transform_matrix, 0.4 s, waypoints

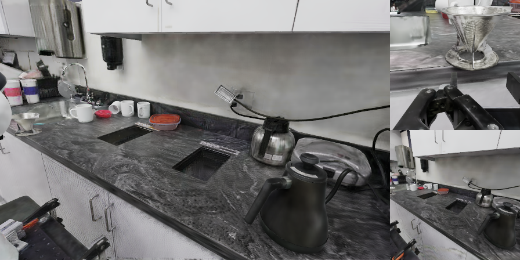R 228 623 15, 97 -17 -19, -17 -99 1, 64. Camera 2 -500 379, 80 48 -35, 53 -85 6
matrix: 0.187 -0.171 0.967 0.228 -0.027 -0.985 -0.169 0.623 0.982 0.006 -0.188 0.015; gripper: 0.064

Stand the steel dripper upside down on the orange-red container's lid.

matrix: 0.363 -0.232 0.902 0.329 -0.081 -0.973 -0.217 0.607 0.928 0.006 -0.372 0.018
